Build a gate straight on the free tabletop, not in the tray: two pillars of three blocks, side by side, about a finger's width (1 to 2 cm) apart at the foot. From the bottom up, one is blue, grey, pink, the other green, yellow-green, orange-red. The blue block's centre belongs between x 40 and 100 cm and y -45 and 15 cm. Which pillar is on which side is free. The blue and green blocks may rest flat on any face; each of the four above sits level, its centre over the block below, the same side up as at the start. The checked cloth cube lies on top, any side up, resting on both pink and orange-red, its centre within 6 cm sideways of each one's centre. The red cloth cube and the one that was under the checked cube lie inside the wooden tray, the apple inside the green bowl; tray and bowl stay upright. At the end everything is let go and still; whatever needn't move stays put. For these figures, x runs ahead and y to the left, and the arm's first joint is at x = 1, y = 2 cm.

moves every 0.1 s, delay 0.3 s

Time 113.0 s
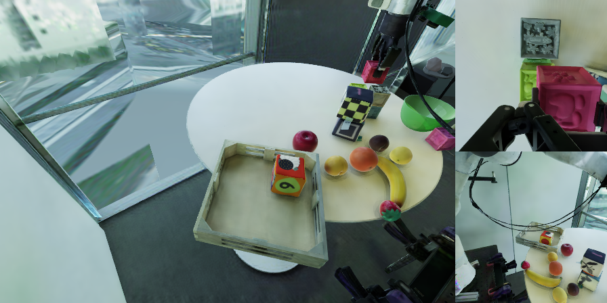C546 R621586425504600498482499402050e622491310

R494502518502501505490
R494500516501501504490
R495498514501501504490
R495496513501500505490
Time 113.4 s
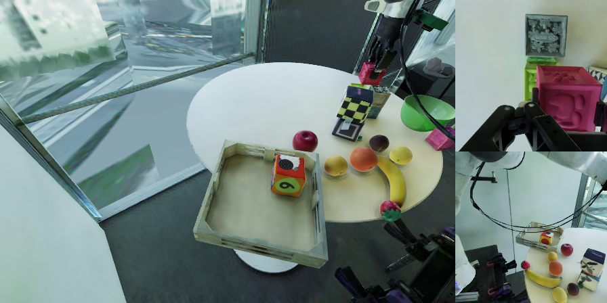C546 R620589427504600498482499402050e622493312

R495495512502500505490
R496495511502500505490
R496495510502500505490
R497496509501500504490
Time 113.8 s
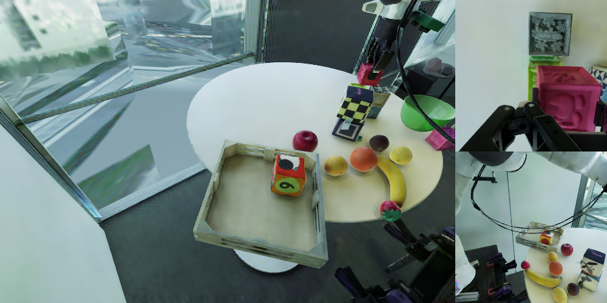C546 R620590428504600498481499402050e622495313

R498498507
R499500504
R499501501
hold
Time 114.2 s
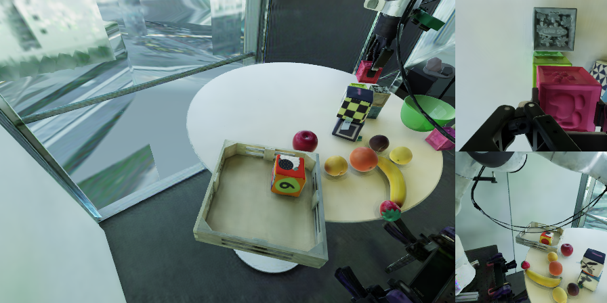C546 R619588430500600499480499402050e623496314

hold
hold
hold
hold
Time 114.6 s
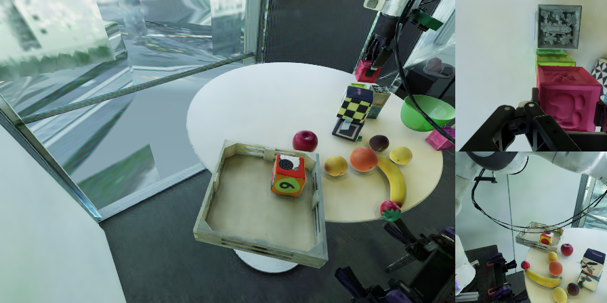C546 R619589431499600499481499402050e624497315

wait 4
R500503499
R499508499
R499508499
R499511499
R499513499
R499514499
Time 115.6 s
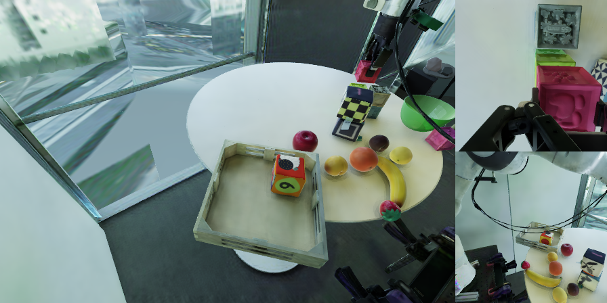C546 R619589431499600499481499402050e623497315

R499515500
R499513501
R499512501
R498511502
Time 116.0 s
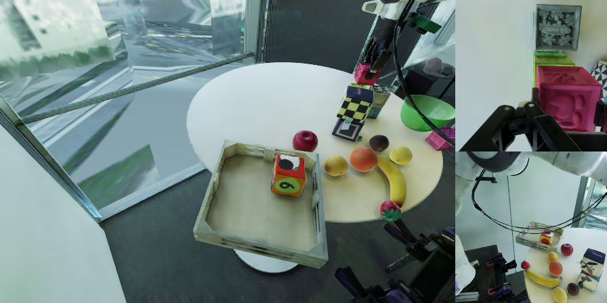C546 R619591431500600498481498402050e623498315

R498509503
R498508503
R498506503503500500490
R499506503503500500490
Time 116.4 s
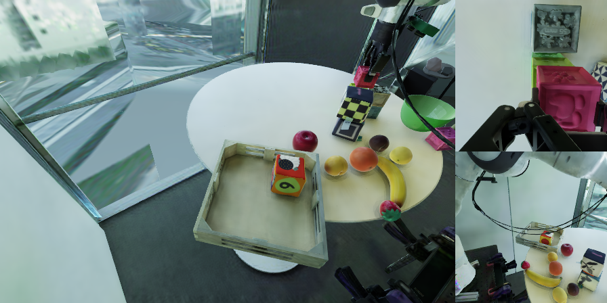C546 R619593430500600497481497402050e623498316

R499506503503500500490
R499506503
R499505501
R499503500
hold
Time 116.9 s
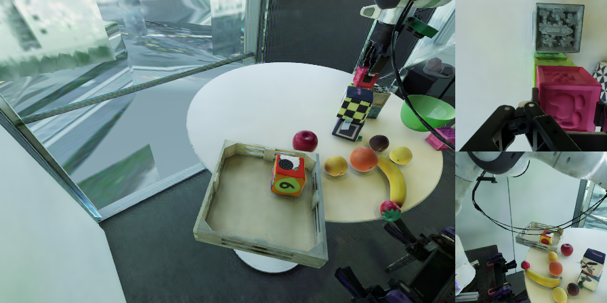C546 R619594431500600498481498402050e623499316

R500498499
R500497499
R500497499
R500497499
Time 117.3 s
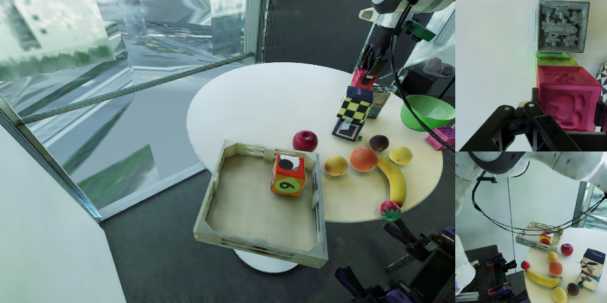C546 R618596431500600500481499402050e623499316

R500497498
R500498498
R500499498
hold
hold
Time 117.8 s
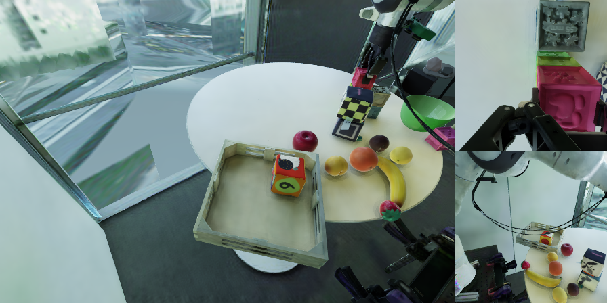C546 R618595431500600500481500402050e623498316

hold
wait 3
R500500500500500500538
R500500500500500500538
R500500500500500500538
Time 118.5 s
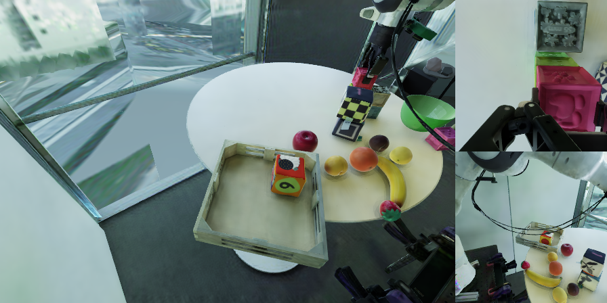C546 R618595431500600500481500402050e623498315

R500500500500500500529
R500500500500500500519
R500501500500500500509
hold
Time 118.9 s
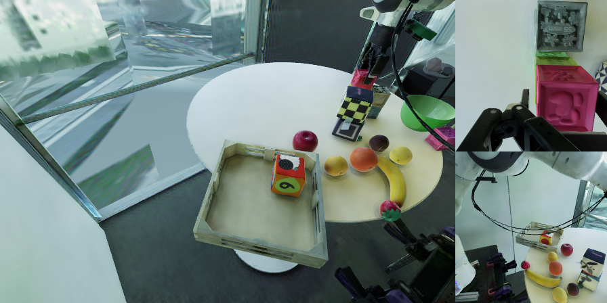C546 R618595431500600500481500402073e623498315

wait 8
R504485498500502500500
R507470495500505500500
R517464487500511500500
R526462478499516500500
R534472469498521500500
